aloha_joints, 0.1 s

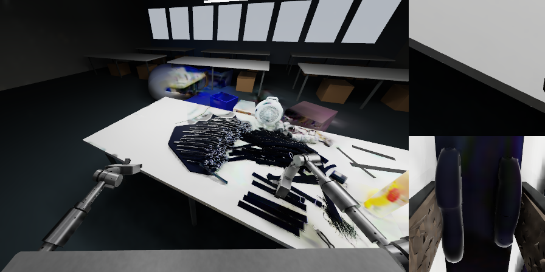R joints 114 -83 -85 -67 29 89 -50, 529 -448 12, 0 1 -100, 82 -57 0, 35. L joints 76 110 -96 -84 8 45 -14, 670 444 108, 75 -1 -67, -1 -100 0, 78. Torso joints 312. Base. Camera 79 -2 801, 79 -1 -61, -1 -100 0
[1.325, 1.922, -1.682, -1.461, 0.132, 0.778, -0.250, 1.00, 1.981, -1.448, -1.481, -1.176, 0.507, 1.555, -0.872, 0.45, 0.312, 0.000, 0.000, 0.000]

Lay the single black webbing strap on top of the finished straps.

[1.325, 1.922, -1.682, -1.461, 0.132, 0.778, -0.250, 1.00, 1.977, -1.451, -1.481, -1.186, 0.507, 1.563, -0.855, 0.26, 0.312, 0.000, 0.000, 0.000]
